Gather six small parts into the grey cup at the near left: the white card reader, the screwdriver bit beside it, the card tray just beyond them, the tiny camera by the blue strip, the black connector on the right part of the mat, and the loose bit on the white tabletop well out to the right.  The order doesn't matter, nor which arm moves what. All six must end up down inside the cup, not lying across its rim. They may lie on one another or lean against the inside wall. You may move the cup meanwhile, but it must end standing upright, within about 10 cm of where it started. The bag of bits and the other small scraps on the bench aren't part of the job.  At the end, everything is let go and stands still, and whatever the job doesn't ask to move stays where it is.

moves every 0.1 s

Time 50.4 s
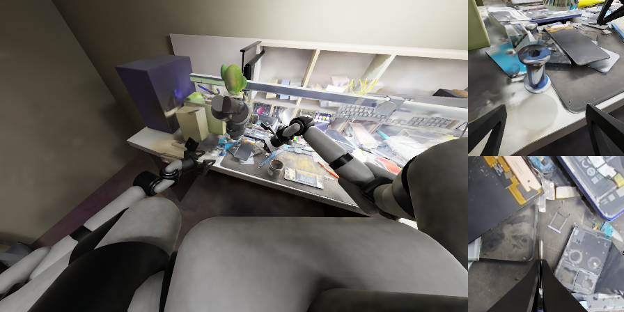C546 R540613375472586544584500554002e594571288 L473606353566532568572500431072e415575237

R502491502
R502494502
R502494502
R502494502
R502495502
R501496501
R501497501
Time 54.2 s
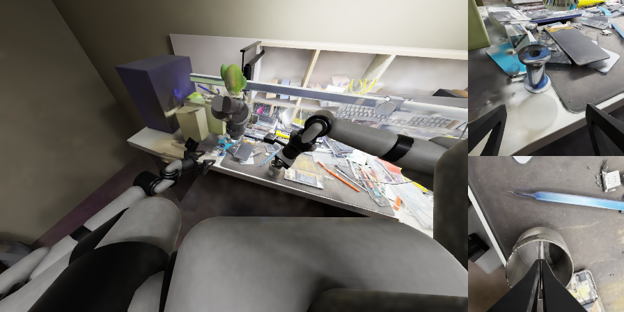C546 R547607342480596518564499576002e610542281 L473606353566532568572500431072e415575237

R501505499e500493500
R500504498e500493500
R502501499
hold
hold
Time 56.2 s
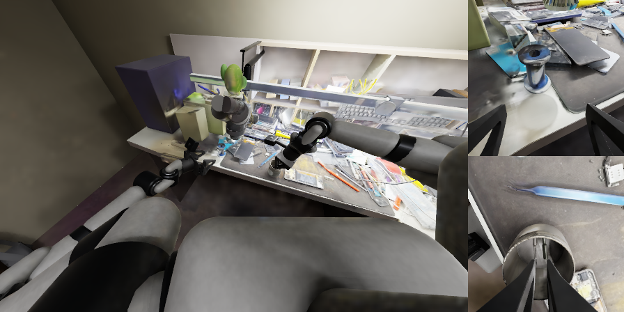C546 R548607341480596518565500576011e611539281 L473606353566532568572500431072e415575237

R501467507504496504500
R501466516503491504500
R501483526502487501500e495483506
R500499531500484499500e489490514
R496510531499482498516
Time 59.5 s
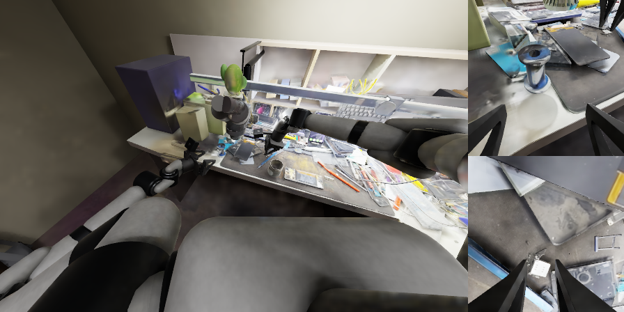C546 R541616370474597502505499600026e596539296 L473606353566532568572500431072e415575237

R499504499
R500504501
R499504501
R499504500
R499504500
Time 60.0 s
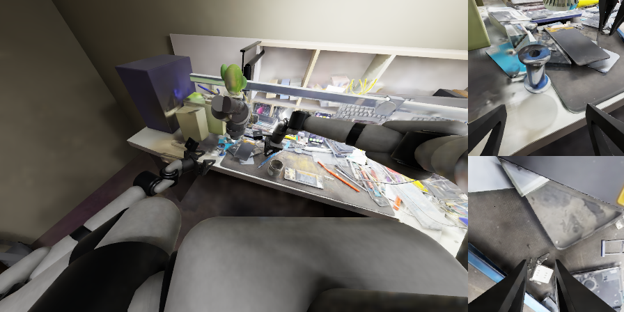C546 R541618370474597501504500600026e595540296 L473606353566532568572500431072e415575237

R500502501
hold
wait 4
R500500501500500500495
R500500501500500500495
R500500501500501500492
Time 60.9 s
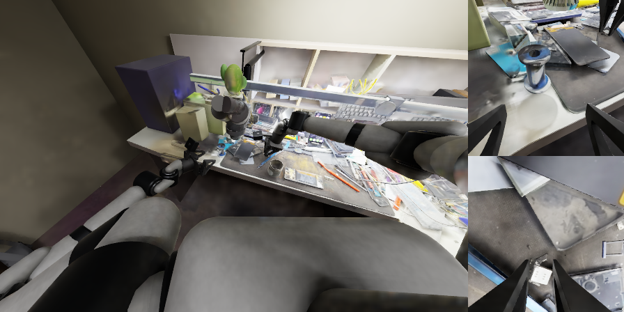C546 R541619370474597501504500600020e595540296 L473606353566532568572500431072e415575237

R500500501501501500492
R500500501501500500492
R500500499500500501493
R500500499499500500495
R500500499500500500495
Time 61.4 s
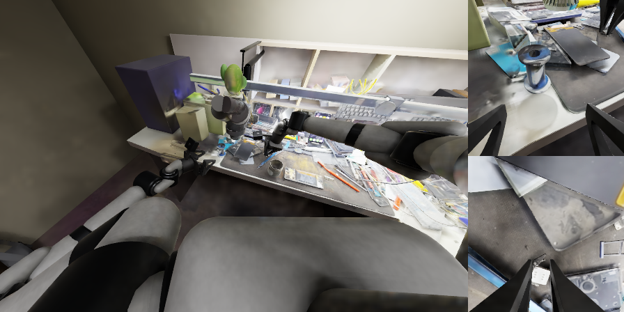C546 R541619371474597502504499600016e595540296 L473606353566532568572500431072e415575237

R500499499499500500506
R500497499
R500494499
R500491500
R502488499
R505485500
R507482500
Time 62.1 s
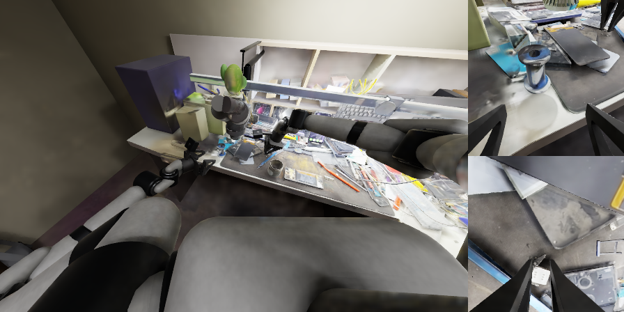C546 R541617370474597501503499600016e595539296 L473606353566532568572500431072e415575237

R510481500
R506486499
R502491499
R500494499
R500495499
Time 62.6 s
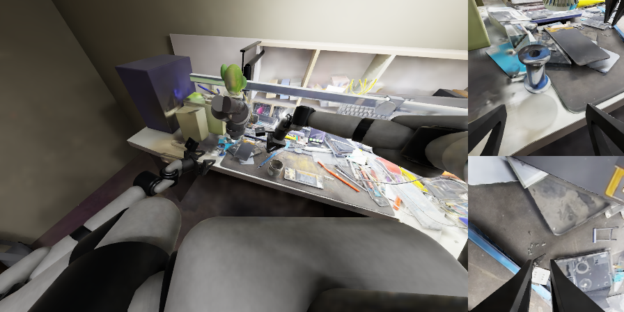C546 R543613370475597501503500600016e597537295 L473606353566532568572500431072e415575237

R501495499
R501496500
R501497501
R500497501
R500497501
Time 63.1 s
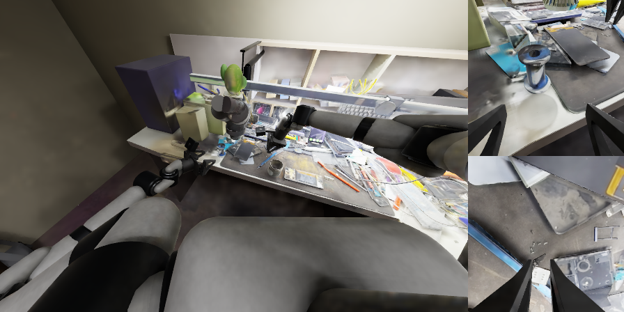C546 R543613370474597501504500600016e597536295 L473606353566532568572500431072e415575237

R500498501
hold
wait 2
R502494493501504500500
R503488485501508500500
R507482478501513500500
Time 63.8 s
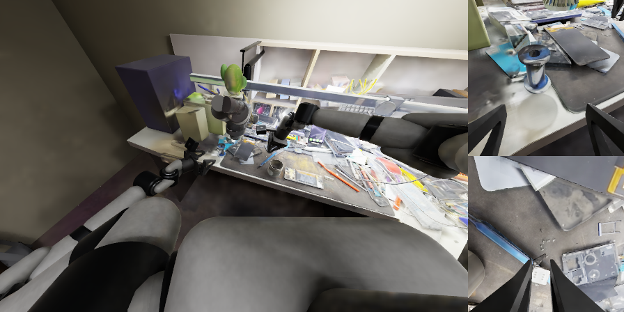C546 R543609366473596503512500599016e600534292 L473606353566532568572500431072e415575237

R510478473500516500500
R510479469500517499500
R509478470501517499500
R504482468501516499500
R501489468501515499500
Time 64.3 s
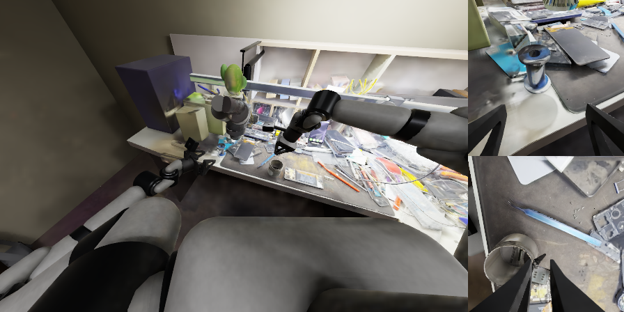C546 R546597350476596511541499591016e608529284 L473606353566532568572500431072e415575237

R500497476500510499500
R500507483499507500500
R501513486500507500500
R500512489499504500500
R499513494e499498499
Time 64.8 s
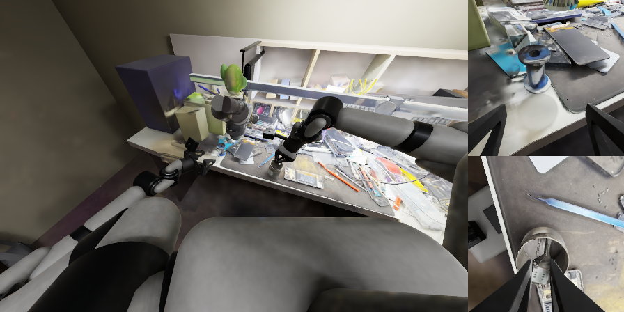C546 R545601342477596513550500586016e610534281 L473606353566532568572500431072e415575237

R501512500e498495501
R500512500
R500507502
R499509501
R500510501
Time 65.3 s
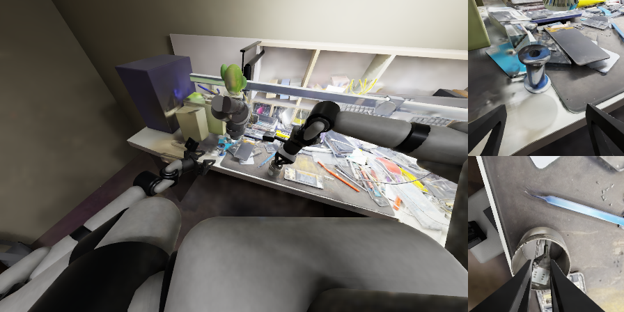C546 R546604342477596513551501586016e610533281 L473606353566532568572500431072e415575237

R501511501
R499510501
R499510501e498499502
R498507501e498498502
R498503501
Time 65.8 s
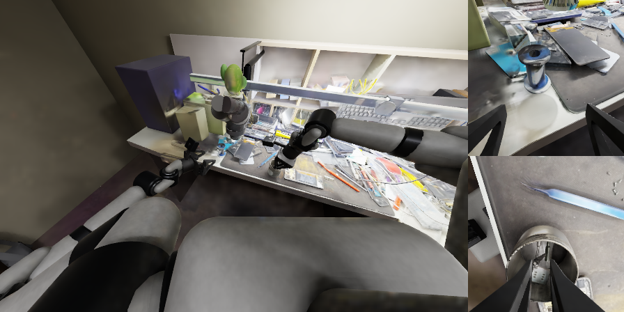C546 R547609341478597512551502586016e610534281 L473606353566532568572500431072e415575237

R498499503
R498500503
R498499503
R498500502
R498500502
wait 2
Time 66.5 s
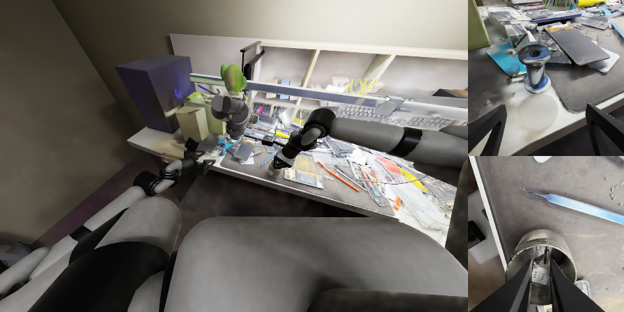C546 R546608342477597513551501586016e610534281 L473606353566532568572500431072e415575237

hold
hold
R500499500501500500514
R500499500501500500507
hold
hold
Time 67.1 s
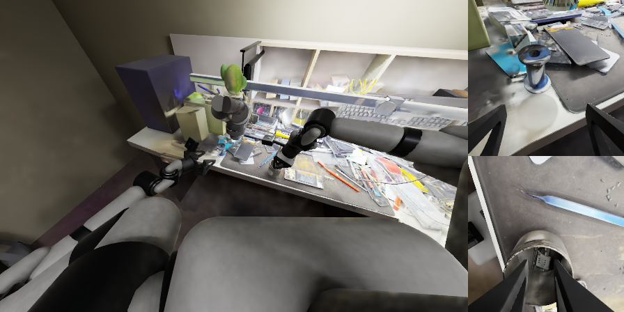C546 R546608343477596514551500586024e610534281 L473606353566532568572500431072e415575237

hold
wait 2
R500487499501500502500
R501475499502500503500
R506472511504497506500
R509474525505493509500
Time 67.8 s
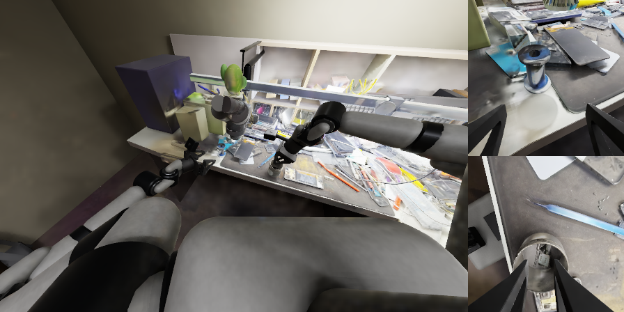C546 R545601344469594516546501589023e611530279 L473606353566532568572500431072e415575237

R511491532504491507510
R511505535503491505510
R505511531502491505506
R496513529501490506500
R494513531502489506500
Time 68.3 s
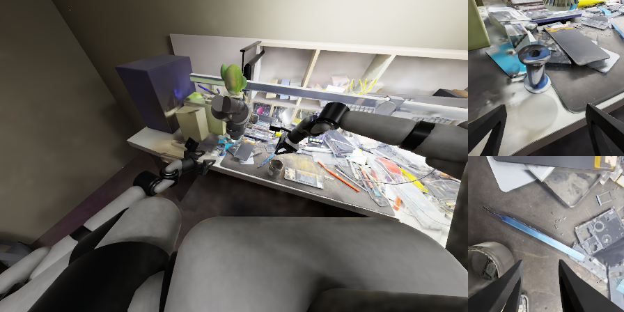C546 R549603361458589515531499595032e610533281 L473606353566532568572500431072e415575237

R495513531502490505500
R493513530500490506500
R491512531500489506500
R490511530501490506500
R487509526500490506500
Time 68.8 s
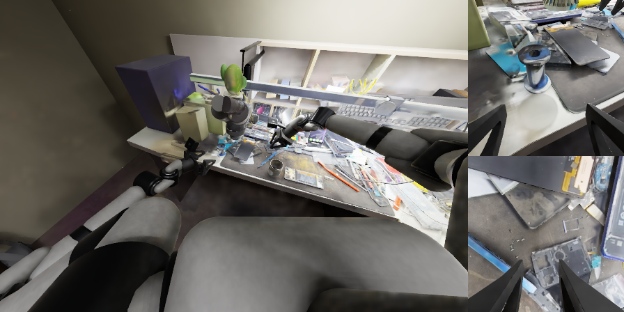C546 R547609377448585508514499599032e602542290 L473606353566532568572500431072e415575237

R487506522500492505500
R487503518500493504500
R489502515500494504500
R491501511500496503500
R493504506
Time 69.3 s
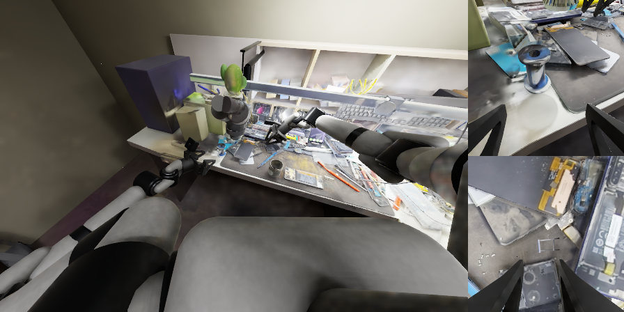C546 R542611385442582504505499600032e594548297 L473606353566532568572500431072e415575237

R493505504499498501500
R493505503
R494504503
R494503504500498501500
R494503504
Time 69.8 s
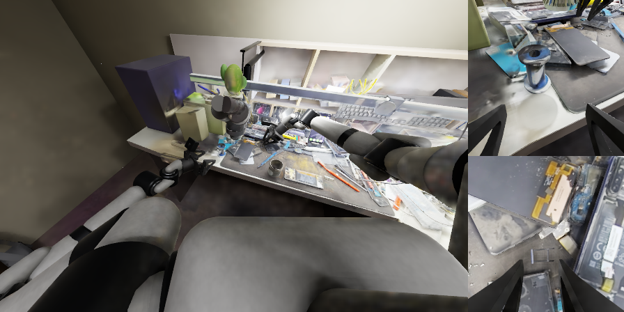C546 R540613387442581502502499600032e590550300 L473606353566532568572500431072e415575237

R495503502
R496502500
hold
hold
hold
R498502500499499501500
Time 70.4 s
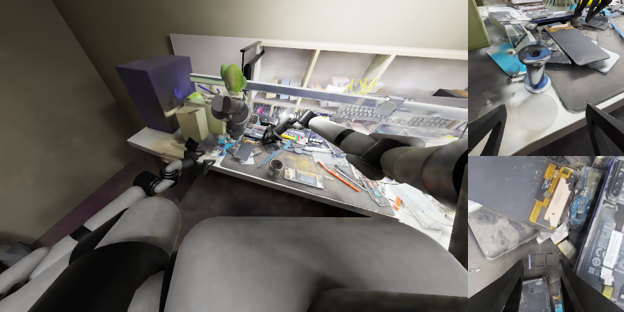C546 R539614388441581501501499600032e589551300 L473606353566532568572500431072e415575237

R495505499499498501500
R494506499
R495505499
R498504500
R500504500
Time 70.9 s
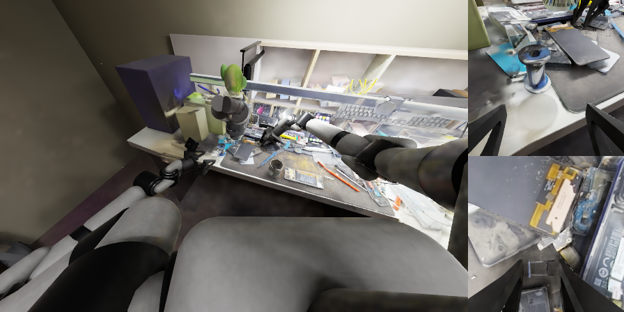C546 R537617387441581500500500600032e587552301 L473606353566532568572500431072e415575237

R500504500
R500505500
R500507499
R500507498
R500507498
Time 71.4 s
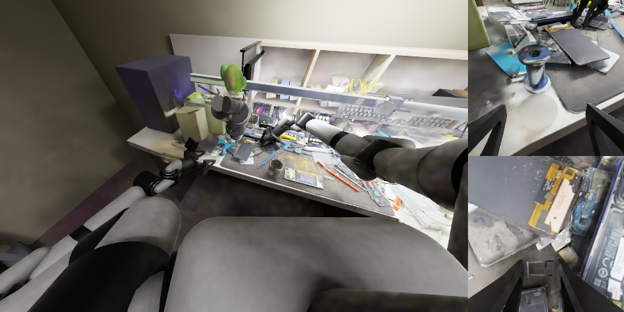C546 R537617388440580500499499600032e587552301 L473606353566532568572500431072e415575237

R501506498
R501507498
R501506498
R501506498
R500506498
R501507498
R501507498
R501507498
R500503498499503499500
R500497498499505498500
R500497498499505499500
R501496499500507499500
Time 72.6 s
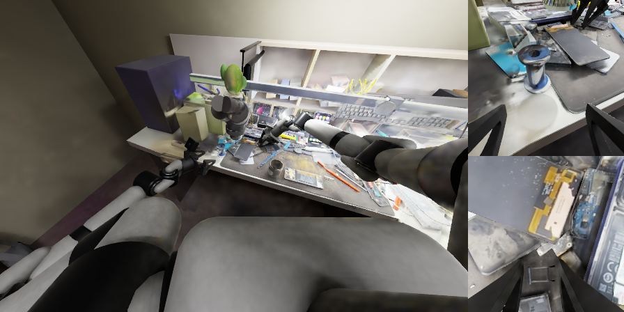C546 R536617388442581503505500600032e587552301 L473606353566532568572500431072e415575237

R502497501500510498500
R500499499499506498500
R500500500
R501501500
R500502500
